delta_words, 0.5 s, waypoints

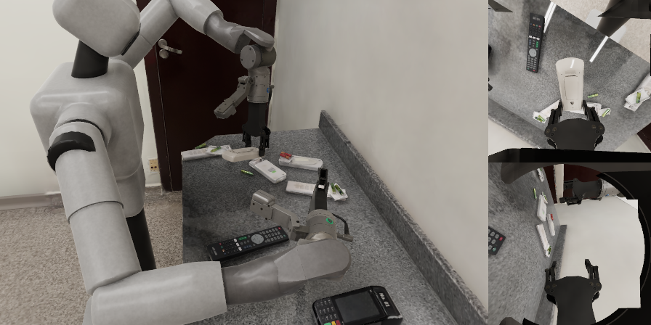R 174 489 620, 19 15 97, 12 -98 13, 72. L 34 519 827, -3 97 -23, -68 15 72, 49. Camera 666, 0 56 83, 100 -1 0

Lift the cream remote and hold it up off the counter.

R left 44 up 15 away 37 tipnear 1 ccw 13 tipright 36 L right 11 up 37 away 7 tipnear 4 ccw 39 tipleft 8 close 14
